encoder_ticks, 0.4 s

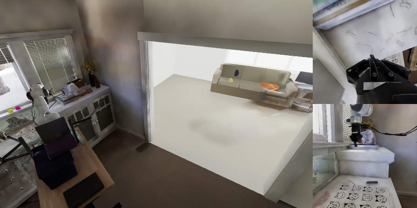R joints -7 14 -1 -102 0 117 -90, 620 -91 264, 0 0 -100, -99 13 0, 2. Camera -2008 -5 1477, 63 -58 -52, -68 -73 0
1964,2206,2037,883,2047,3380,1023,2

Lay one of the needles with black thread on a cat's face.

1966,2192,2037,887,2045,3354,1030,0
